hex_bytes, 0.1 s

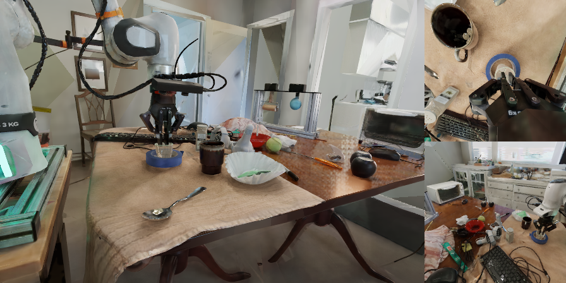R -139 160 630, 2 100 -6, -82 -2 -58, 16. Camera 236, 1 23 97, 100 -6 0

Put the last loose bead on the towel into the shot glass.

7FE7FC801800800800FFF
